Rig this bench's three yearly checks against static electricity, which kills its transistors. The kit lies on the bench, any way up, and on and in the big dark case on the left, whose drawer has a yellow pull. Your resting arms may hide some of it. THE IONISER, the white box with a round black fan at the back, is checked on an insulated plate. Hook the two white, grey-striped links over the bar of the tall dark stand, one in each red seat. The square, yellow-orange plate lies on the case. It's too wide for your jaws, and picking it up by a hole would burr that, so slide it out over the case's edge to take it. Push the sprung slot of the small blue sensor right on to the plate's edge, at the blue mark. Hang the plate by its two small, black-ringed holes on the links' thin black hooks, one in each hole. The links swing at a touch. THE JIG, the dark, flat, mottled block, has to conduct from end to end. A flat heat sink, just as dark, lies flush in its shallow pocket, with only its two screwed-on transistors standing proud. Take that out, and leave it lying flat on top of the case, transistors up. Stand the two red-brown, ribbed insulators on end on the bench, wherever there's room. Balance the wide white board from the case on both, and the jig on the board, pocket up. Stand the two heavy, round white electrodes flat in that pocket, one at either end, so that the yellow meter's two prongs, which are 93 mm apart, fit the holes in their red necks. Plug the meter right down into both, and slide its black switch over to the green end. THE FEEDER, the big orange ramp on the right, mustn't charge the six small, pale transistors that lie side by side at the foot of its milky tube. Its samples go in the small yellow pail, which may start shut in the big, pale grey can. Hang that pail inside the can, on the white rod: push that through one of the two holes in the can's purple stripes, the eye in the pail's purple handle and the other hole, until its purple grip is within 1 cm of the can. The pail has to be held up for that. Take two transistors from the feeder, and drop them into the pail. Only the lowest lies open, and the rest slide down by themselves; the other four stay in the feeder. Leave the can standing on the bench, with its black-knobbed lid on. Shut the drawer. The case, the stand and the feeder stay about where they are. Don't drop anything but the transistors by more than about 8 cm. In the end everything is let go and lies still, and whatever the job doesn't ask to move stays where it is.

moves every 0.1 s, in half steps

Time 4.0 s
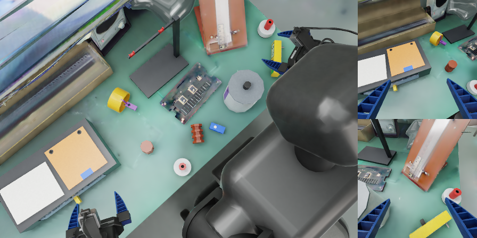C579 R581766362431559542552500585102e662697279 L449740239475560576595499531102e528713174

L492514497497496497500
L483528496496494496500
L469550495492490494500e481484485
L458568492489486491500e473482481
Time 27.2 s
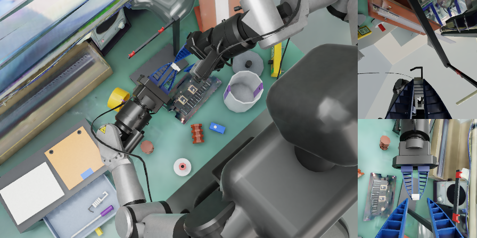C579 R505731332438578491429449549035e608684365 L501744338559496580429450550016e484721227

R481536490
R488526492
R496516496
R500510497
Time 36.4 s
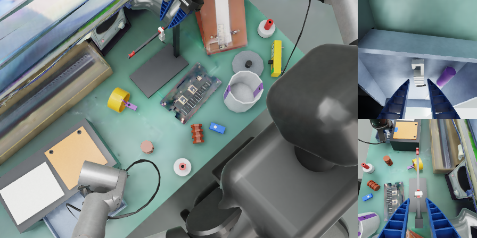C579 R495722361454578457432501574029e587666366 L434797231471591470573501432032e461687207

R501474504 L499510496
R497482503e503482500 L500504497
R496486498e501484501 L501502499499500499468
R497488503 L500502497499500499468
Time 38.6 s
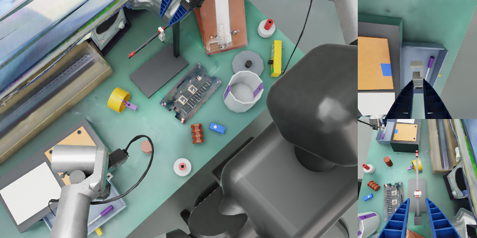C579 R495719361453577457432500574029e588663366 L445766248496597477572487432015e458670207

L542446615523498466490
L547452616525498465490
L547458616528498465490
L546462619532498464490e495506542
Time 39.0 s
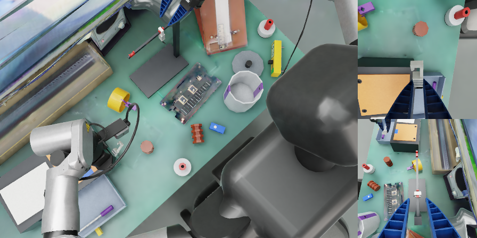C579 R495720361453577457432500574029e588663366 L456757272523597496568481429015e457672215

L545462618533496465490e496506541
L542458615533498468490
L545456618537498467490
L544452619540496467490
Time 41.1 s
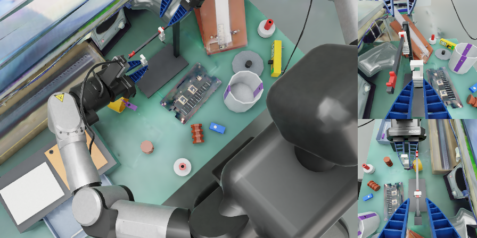C579 R495720361453577457432500574029e588663366 L480739336568542561567500426016e464695239

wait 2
L492500509
L482500519
L482498522
L483498520
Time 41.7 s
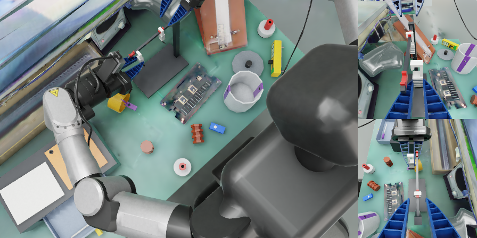C579 R495720361453577457432500574029e588663366 L476738339568541561567500426016e465694244

L486500518
L486500518
L487502506
L487502498
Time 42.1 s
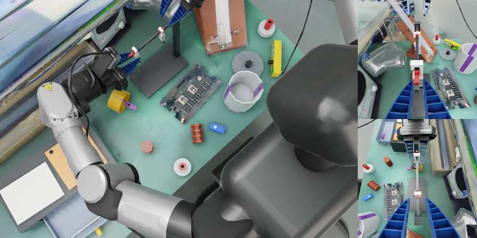C579 R495720361453577457432500574029e588663366 L473738342568541561567500426016e467693251

L488504492
L489502491
L492506494
L495508497
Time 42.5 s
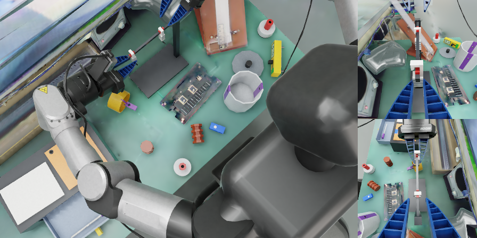C579 R495720361453577457432500574029e588663366 L471740340568541561567500426016e467692252

L499510499
L500512500
L500508500
hold
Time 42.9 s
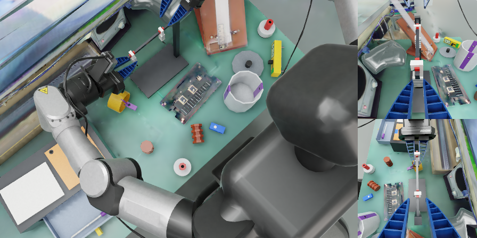C579 R495720361453577457432500574029e588663366 L471741340568541561567500426016e468692253

hold
hold
L500500500499500501516
L500500500500500500516
L501500499500500500512
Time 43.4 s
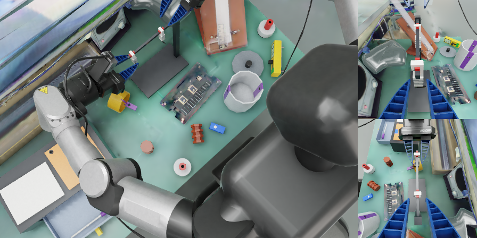C579 R495720361453577457432500574029e588663366 L471741340567542561567500426029e468692253

L501500499
hold
hold
hold
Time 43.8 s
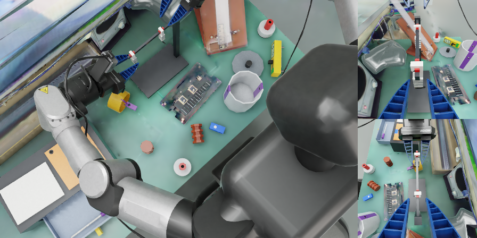C579 R495720361453577457432500574029e588663366 L471741340568542561567500426030e467692252

L487494488
L475486477
L470484466500500503500
L473486460498502504500
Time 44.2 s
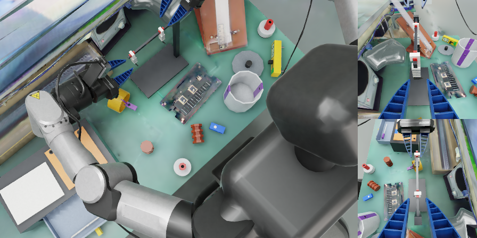C579 R495720361453577457432500574029e588663366 L467739334568543560567500425030e465691248

L488504438493504507500
L500520425487504509500
L508536397482506513500
L510542382479508516500
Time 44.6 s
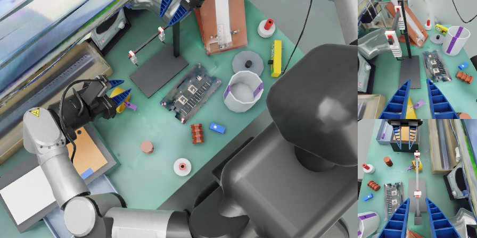C579 R495720361453577457432500574029e588663366 L466743317566554553564497424030e461690231

L504546374476508516486e484466400
L499546375475508517486e490458416
L489548373473508518492
L485550377473508518500
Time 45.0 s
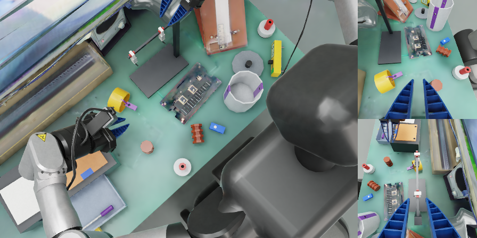C579 R495720361453577457432500574029e588663366 L465753291560570538561491421017e459683214

L480550381475508520500
L479550380475508520500
L474550379472508520500
L471550382472508520500
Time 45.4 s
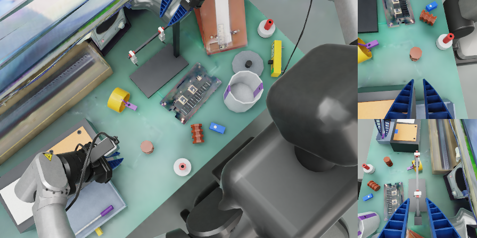C579 R495720361453577457432500574029e588663366 L459763266550584520558484420017e459677205

L466548386473506521500
L462550387473508521500
L456552390472508520500
L451552394473508521500
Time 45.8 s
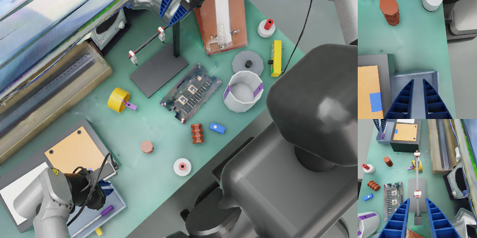C579 R495720361453577457432500574029e588663366 L450774243537593500556478421017e460675201

L444548406473506521500
L440544417475506520500
L448538442481506517500
L455530455485504513500
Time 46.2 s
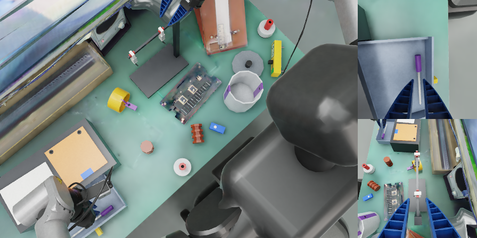C579 R495720361453577457432500574029e588663366 L438782227523596483557472423017e460677202

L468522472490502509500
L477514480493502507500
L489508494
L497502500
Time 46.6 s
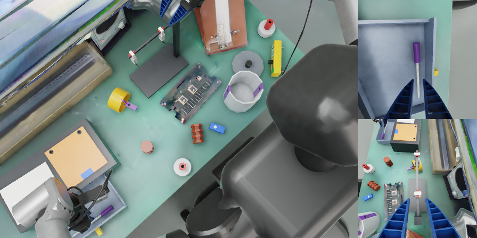C579 R495720361453577457432500574029e588663366 L434785223520595478557470423017e460679204

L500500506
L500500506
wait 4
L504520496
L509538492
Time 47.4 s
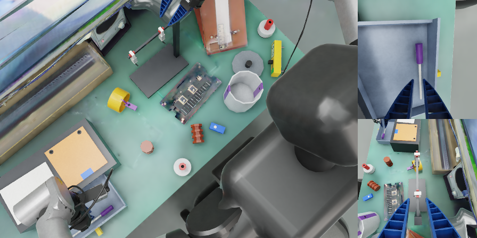C579 R495720361453577457432500574029e588663366 L435787224519596479557471423017e460680204

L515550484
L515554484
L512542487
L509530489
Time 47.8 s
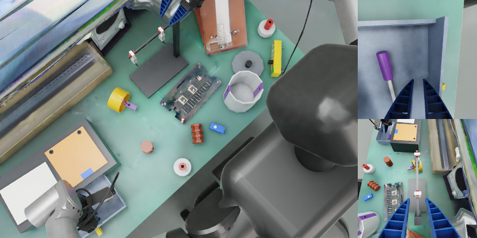C579 R495720361453577457432500574029e588663366 L437796221519596478557471423017e461686205

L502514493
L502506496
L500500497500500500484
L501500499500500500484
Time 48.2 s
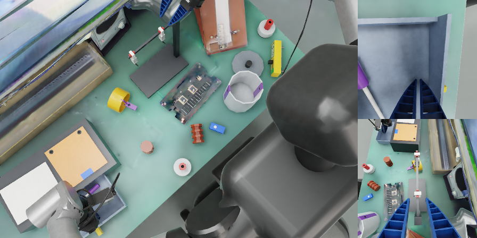C579 R495720361453577457432500574029e588663366 L437797221519596478557471423003e462687206

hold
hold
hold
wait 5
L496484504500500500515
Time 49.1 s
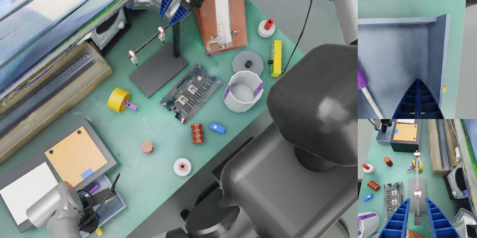C579 R495720361453577457432500574029e588663366 L437797221520596478557471423002e462686205

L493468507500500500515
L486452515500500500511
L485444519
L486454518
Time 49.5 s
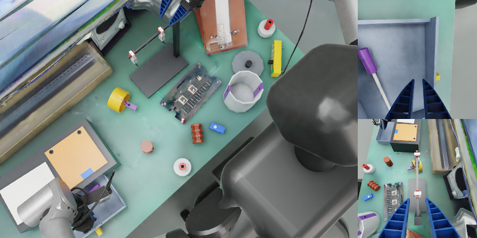C579 R495720361453577457432500574029e588663366 L435788222520595477557470423015e461681204

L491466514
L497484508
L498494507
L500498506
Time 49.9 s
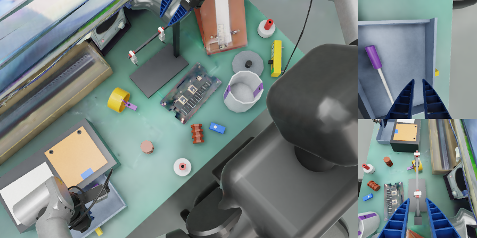C579 R495720361453577457432500574029e588663366 L434785223520595477557470423015e460679204

L498498504
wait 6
L494500505510498505500
L487502509519496510500
L477502507529492517500
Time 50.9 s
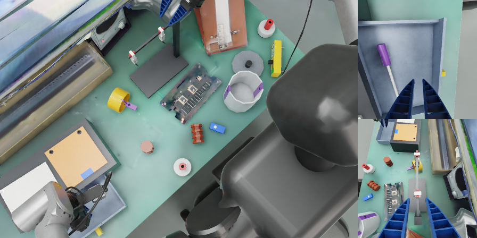C579 R495720361453577457432500574029e588663366 L432785226514598489560482422015e461677200

L471502512537490521500
L476502506533492519500
L483502502526494514500
L491504502511494506500
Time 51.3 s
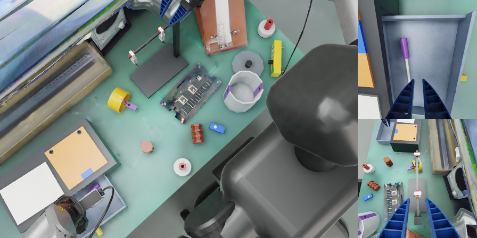C579 R495720361453577457432500574029e588663366 L427785229502599511565507424015e464671192

L493502498498492504500
L498502507498496504500
L504504507500500506500
L504506510513508518500
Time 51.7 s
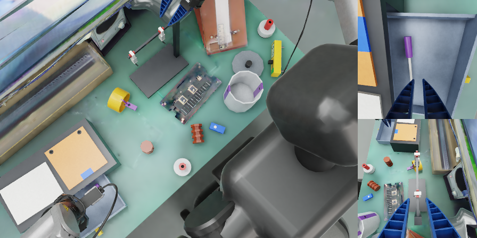C579 R495720361453577457432500574029e588663366 L425786232496599514565513426015e464671191

L505506514524514527500
L517510501525514526500
L517510504528514526500
L514510498517508517500
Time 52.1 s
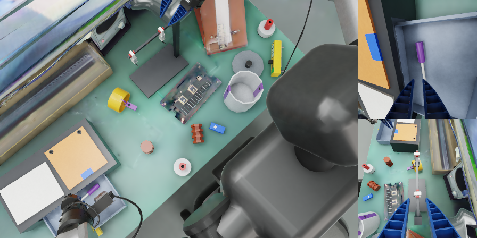C579 R495719361453577457432500574029e588663366 L426786235479592534553540425015e467667186

L515510492507504507500
L507504499507502507500
L508504503507500507500e525524468
L507504499500490500500e525524470
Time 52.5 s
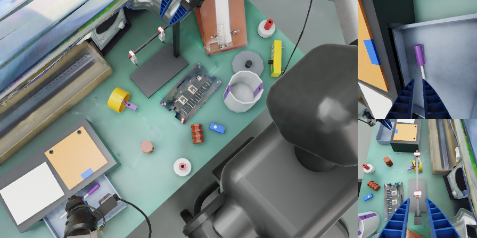C579 R495719361453577457432500574029e588663366 L427787236475589538551545427015e470670182

L503502492496478493500
L502500496493482493500
L504502499493486493500
L503502500496494496500
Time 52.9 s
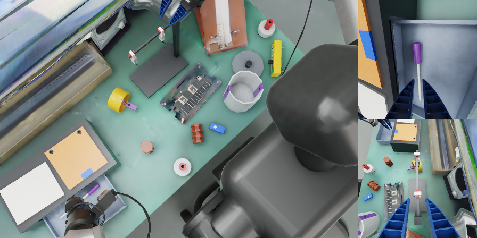C579 R495719361453577457432500574029e588663366 L427788234475592531562539432015e471672181

hold
hold
L503502497
L503502497
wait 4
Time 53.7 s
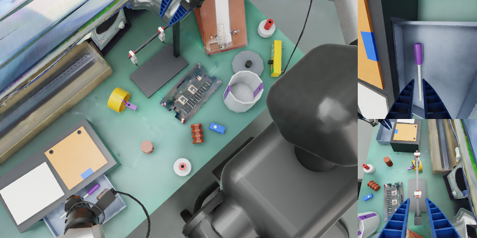C579 R495719361453577457432500574029e588663366 L427788235476592531562539432015e471673181

L497516505
L492532512
L490536516
L488532516501498499500
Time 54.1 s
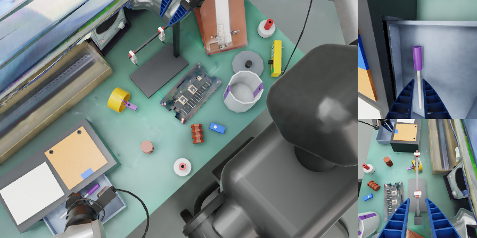C579 R495719361453577457432500574029e588663366 L426794237476592530562539432015e471678183

L491524511
L495518507
L498514504
L497514503
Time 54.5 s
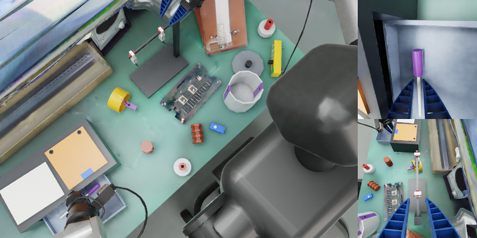C579 R495719361453577457432500574029e588663366 L425797238476592531563539432015e471683184

L497508500
hold
L499500501500500500485
L499500501500500500485
